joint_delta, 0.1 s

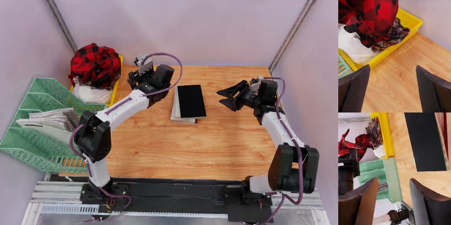R joints -5 81 54 -4 -45 62, 376 -198 214, 67 64 -37, -19 -33 -92, 48. L joints -36 105 88 -17 -79 -31, 443 184 262, 71 69 -11, 70 -72 -2, 64. Camera -168 13 939, 53 2 -85, 3 -100 -1

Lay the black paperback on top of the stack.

R499499498497506504501 L500500500499500500499
